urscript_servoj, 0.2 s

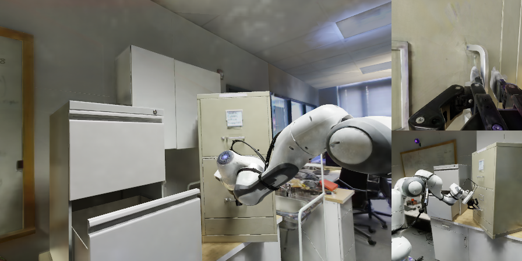R joints -3 9 -9 -110 -55 139 -20, 673 -238 225, 37 -63 -69, -55 45 -70, 12. Camera 46 514 542, 79 -62 4, -61 -79 -4
servoj([-0.0561, 0.1623, -0.1532, -1.9114, -0.9524, 2.4260, -0.3515])
rq_move(218)

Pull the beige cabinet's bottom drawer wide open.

servoj([-0.0360, 0.0661, -0.1407, -2.0339, -1.0095, 2.4262, -0.2733])
rq_move(254)
